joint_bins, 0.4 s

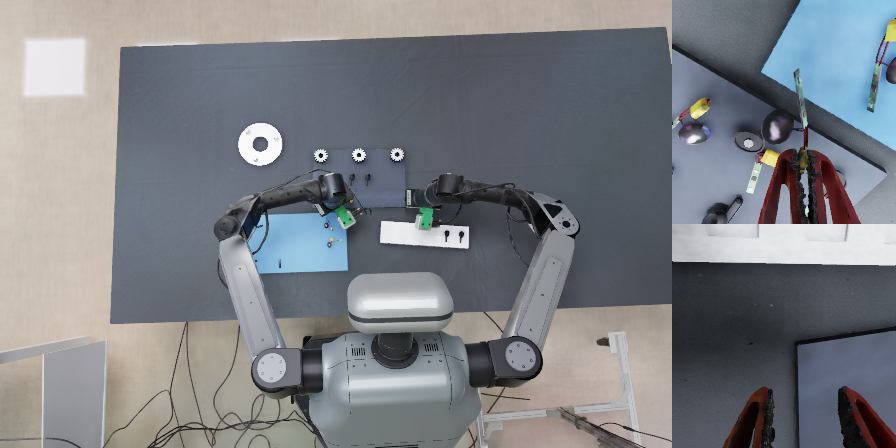R joints 21 144 -70 -18 -70 -101, 415 -129 60, 2 25 -97, 6 97 25, 28. L joints -22 158 -80 20 86 71, 423 110 45, 0 0 -100, -49 87 0, 4. Camera 170 116 1482, 13 -1 -99, -4 -100 0

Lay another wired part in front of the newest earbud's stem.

125 120 142 122 119 137 85 127 139 115 127 128 141 0
